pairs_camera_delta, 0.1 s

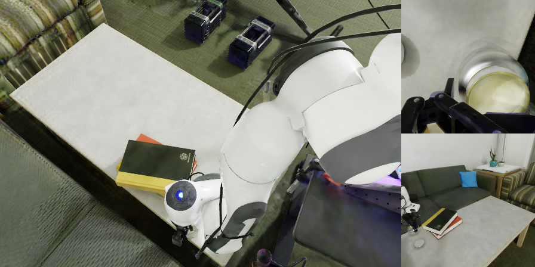R -41 299 950, 1 47 88, -42 80 -42, 89. Camera 1007, 0 -47 -88

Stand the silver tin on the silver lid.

position x=-1 y=+2 z=+1 rotation rx=-0.4 ry=-0.3 rz=+0.3
